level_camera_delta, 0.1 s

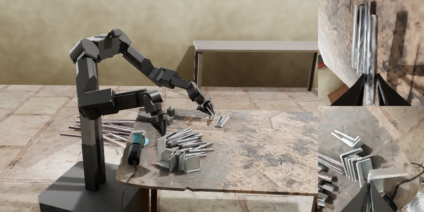R 19 629 1357, 30 91 -29, -70 0 -71, 4. L 334 759 1939, 66 73 -18, -70 68 21, 20. Camera 804, 0 34 94, 100 0 0

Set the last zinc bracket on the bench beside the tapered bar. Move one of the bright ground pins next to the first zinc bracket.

R502500506500499500496 L473499474501497503480
